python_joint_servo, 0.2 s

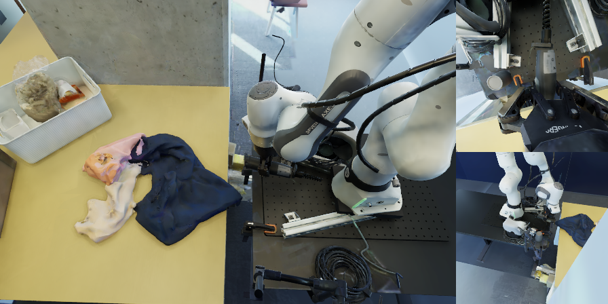R joints -1 -6 -7 -167 1 152 3, 293 -36 98, -16 4 -99, 21 98 1, 49. Camera 394 411 889, 4 -53 -85, -100 -8 0
arm.servo_j([-0.025, -0.102, -0.124, -2.915, 0.021, 2.657, 0.045])
arm.gripper.move(0.049)

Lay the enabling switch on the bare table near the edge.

arm.servo_j([-0.029, -0.173, -0.120, -2.931, -0.010, 2.598, 0.085])
arm.gripper.move(0.008)
